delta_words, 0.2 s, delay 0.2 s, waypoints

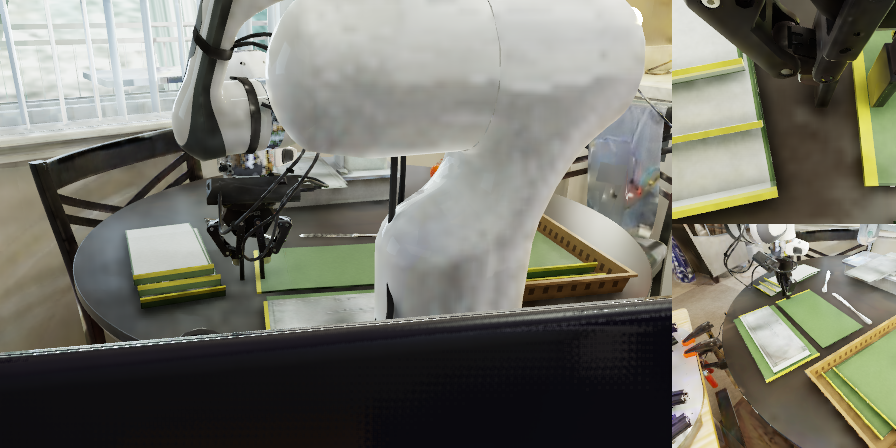R -137 418 924, 0 100 0, 99 0 15, 27. Camera 433, 0 34 94, 100 0 0

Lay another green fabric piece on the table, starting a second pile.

R left 1 up 14 away 2 tipaway 0 open 1
